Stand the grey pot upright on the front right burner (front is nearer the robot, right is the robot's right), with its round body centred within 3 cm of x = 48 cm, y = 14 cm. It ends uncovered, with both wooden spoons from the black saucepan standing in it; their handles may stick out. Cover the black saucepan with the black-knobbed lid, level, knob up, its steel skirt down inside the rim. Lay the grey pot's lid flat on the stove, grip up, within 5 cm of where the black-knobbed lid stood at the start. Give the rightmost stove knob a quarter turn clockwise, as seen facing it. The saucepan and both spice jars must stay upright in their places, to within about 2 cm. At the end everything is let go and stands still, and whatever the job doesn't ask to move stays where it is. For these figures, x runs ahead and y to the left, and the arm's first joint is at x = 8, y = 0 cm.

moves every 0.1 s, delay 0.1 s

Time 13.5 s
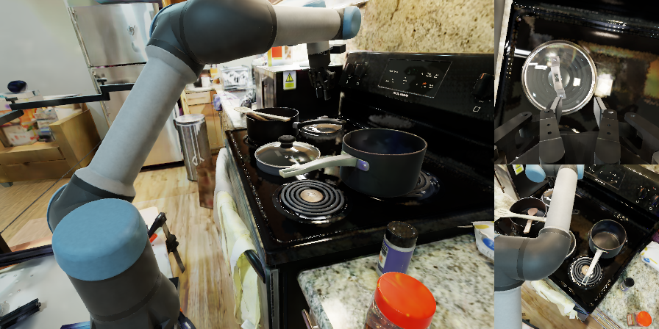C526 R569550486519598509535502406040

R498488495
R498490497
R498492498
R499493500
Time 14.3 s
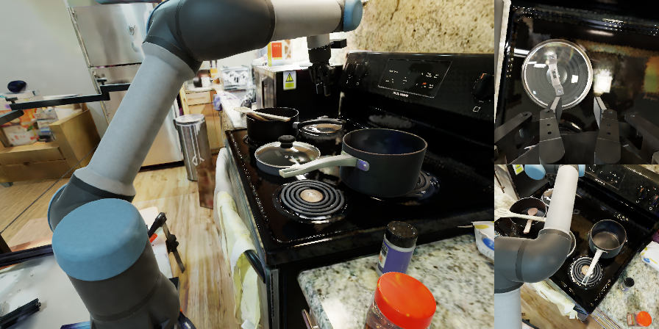C526 R569546484518598509533503406040

hold
hold
hold
R500502500
R500502500
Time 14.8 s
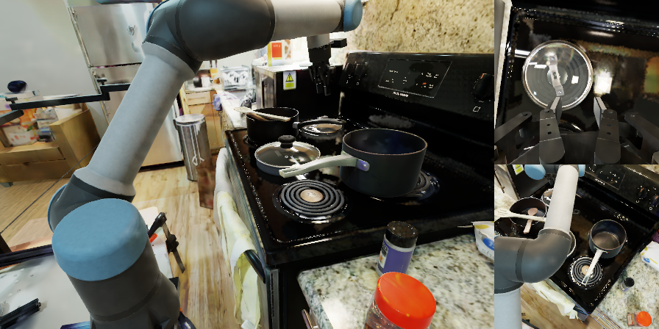C526 R569546484519598509533503406040

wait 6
R504500492500502500500
R515496468499505501500
R530491431499510503500
R543484388498517504500
R538485400499515504500
R538483368498519505500
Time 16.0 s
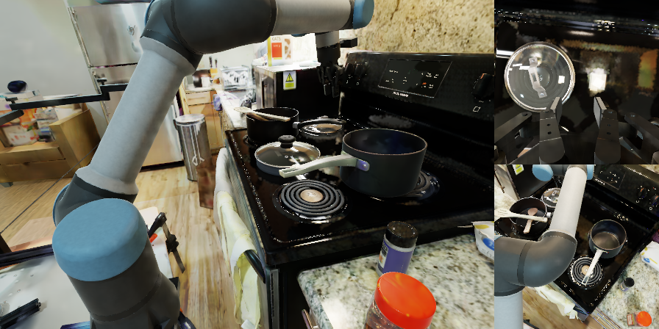C526 R575545470517598507526502404040

R526487399499515504500
R523486367499519506500
R515489397499515504500
R509490365499520506500
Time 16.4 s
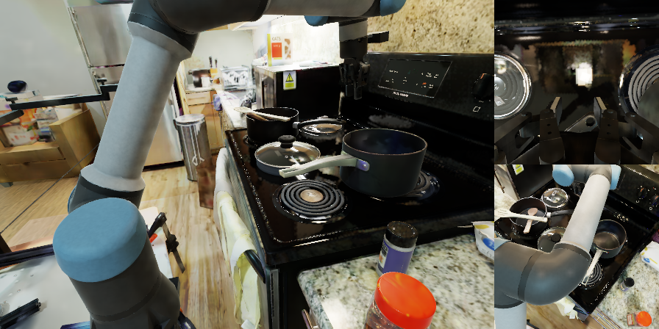C526 R582542442513599503513501401040

R504492395500516504500
R494494368500520506500
R492496399500516505500
R481499379500520506500
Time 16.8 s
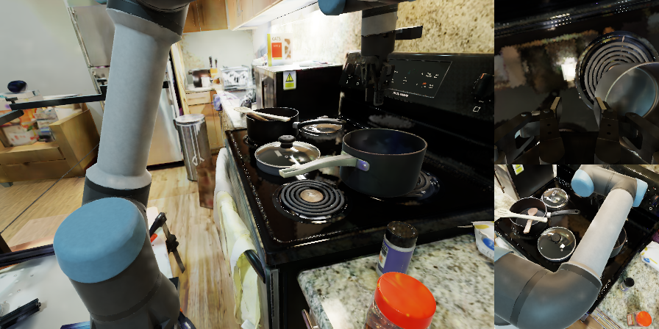C526 R584541414509600501498501400040

R469503370501522507500
R472503395501518505500
R464505396501519505500
R463507411501517505500
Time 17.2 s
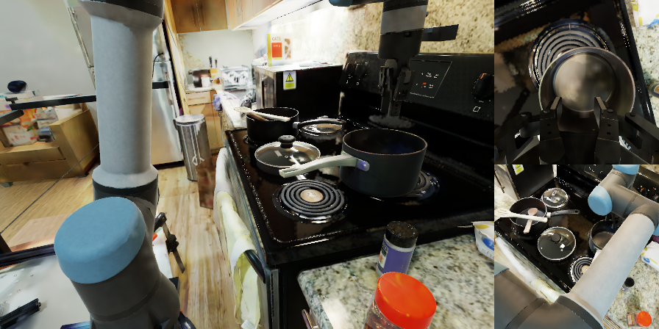C526 R578542386503600500482500402040

R467506428501514504500
R476504450501510502500
R485502470501506501500
R492500484500503500500
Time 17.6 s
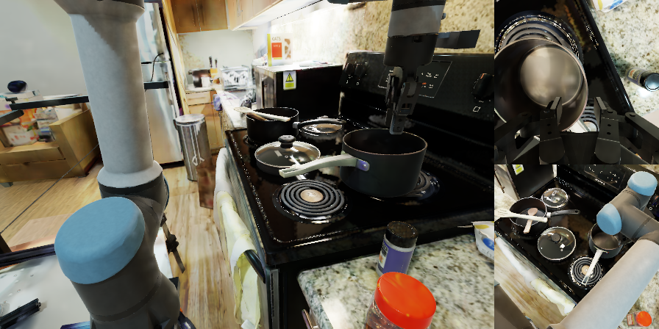C526 R571543368500600500470500405040

R496499492
R498498496
R499498497
R500498498
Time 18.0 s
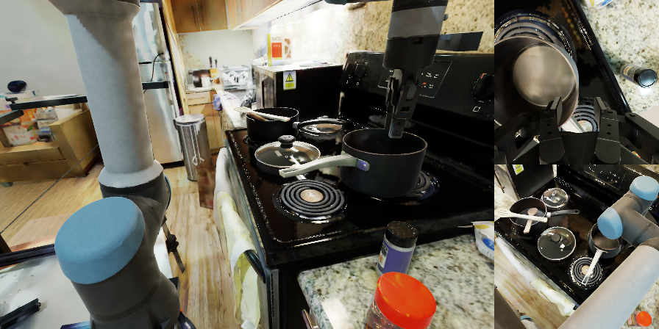C526 R569544365499600500468500405040

hold
hold
hold
hold
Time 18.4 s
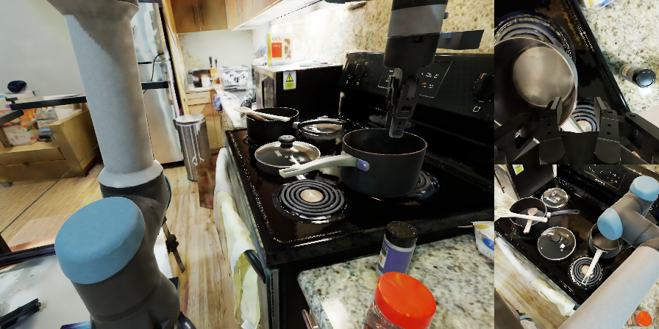C526 R569543364500600500468500405040

hold
R501513501
R503541501
R502568501
R501576501
R499562501
R498542501
